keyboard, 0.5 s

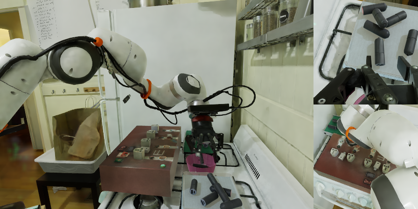R 167 323 593, 4 76 -64, -100 0 -6, 45. Camera 420, -1 20 98, 100 4 0

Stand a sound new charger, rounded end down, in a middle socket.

> d1 f43 s19 x1
